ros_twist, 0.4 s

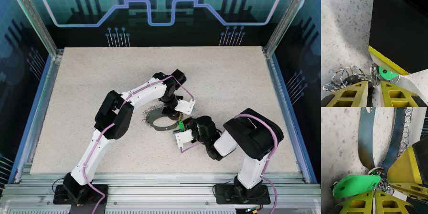R 307 -106 18, 71 46 -52, 46 25 85, 3. L 331 -78 29, -16 -36 -92, -92 39 1, 15. Camera -159 -2 953, 50 1 -86, 0 -100 -1

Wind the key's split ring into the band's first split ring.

right_twist: {linear: {x: 0.000, y: 0.000, z: 0.000}, angular: {x: 0.00, y: 0.00, z: 0.00}}
right_gripper: {position: 0.000}
left_twist: {linear: {x: -0.002, y: -0.001, z: -0.006}, angular: {x: 0.00, y: 0.00, z: 0.00}}
left_gripper: {position: 0.015}
